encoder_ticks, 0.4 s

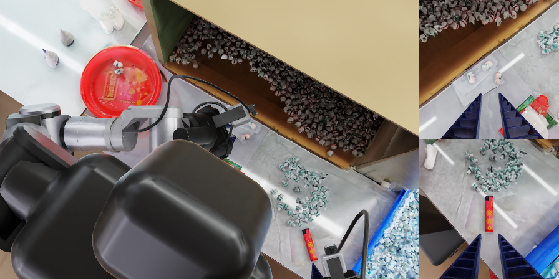R joints 60 -96 1 -133 148 -6 100, 148 -309 56, 35 40 -85, 75 -66 0, 28. L joints -16 30 -46 -129 10 80 64, 302 29 51, 46 -33 -83, -58 -81 0, 29. Camera 87 -45 1139, 15 10 -98, 54 -84 0
2727,955,2055,530,3734,1981,3191,28,1868,2384,1530,585,2166,2956,2777,29

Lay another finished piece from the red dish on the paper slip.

2727,955,2055,530,3734,1981,3191,28,2291,2604,1688,481,1974,2481,2690,30
